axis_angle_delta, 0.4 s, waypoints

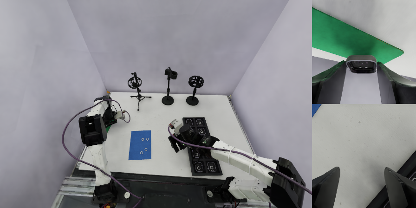R 248 -61 119, 54 44 -72, 63 -77 0, 63. L 427 440 40, -2 13 -99, -94 -35 -3, 44. Camera -77 43 832, 66 2 -75, 0 -100 -3

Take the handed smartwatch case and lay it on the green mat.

right gripper: 6.4
left position: -0.6 0.5 -1.7; rotation: 0.21 0.87 -0.45 2.9; gripper: 0.0
